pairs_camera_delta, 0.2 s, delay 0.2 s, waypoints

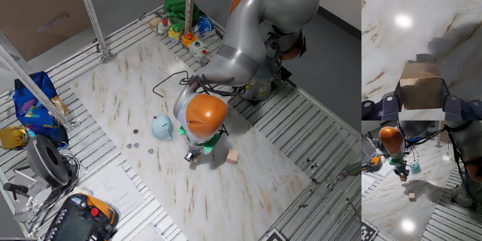R 62 146 1070, -2 45 89, 58 -72 38, 49. Camera 1121, 2 -45 -89

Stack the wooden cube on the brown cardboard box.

position x=+2 y=+1 z=-3 rotation rx=+0.3 ry=+0.1 rz=+0.2 grip=-40
